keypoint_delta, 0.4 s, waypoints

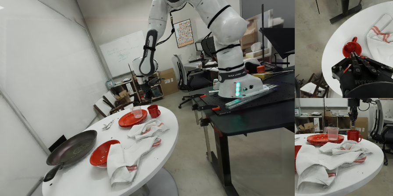R -68 306 830, 0 100 0, -45 0 -89, 3. Camera 428, -9 30 95, 95 30 0

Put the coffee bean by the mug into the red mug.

R501512499498500496502500504
